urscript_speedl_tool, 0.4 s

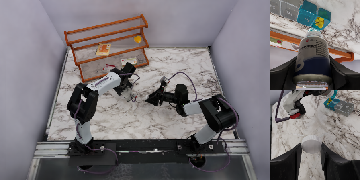R 91 860 427, -94 15 31, 35 42 84, 39. L -107 874 545, -12 93 36, -76 15 -64, 49. Camera 962, 1 87 49, 100 -1 0

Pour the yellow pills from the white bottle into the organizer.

speedl(in_tool([0.000, 0.000, 0.000, 0.00, 0.00, 0.00]), a=5) # right
rq_move(186) # right
speedl(in_tool([-0.008, 0.012, -0.002, -0.04, 0.05, -1.06]), a=5) # left
rq_move(156) # left
